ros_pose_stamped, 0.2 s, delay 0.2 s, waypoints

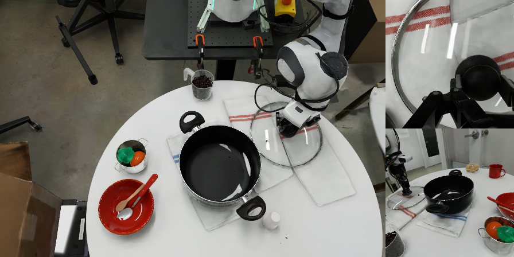R 450 163 54, -3 -2 -100, 1 100 -2, 46. Camera 894 -162 947, -45 1 -89, 2 100 0
pose: {position: {x: 0.4497, y: 0.1635, z: 0.0542}, orientation: {x: -0.005, y: -1.000, z: 0.009, w: 0.016}}
gripper: {position: 0.0459}

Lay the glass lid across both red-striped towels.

pose: {position: {x: 0.4560, y: 0.1658, z: 0.0539}, orientation: {x: -0.004, y: -1.000, z: 0.002, w: 0.002}}
gripper: {position: 0.0704}
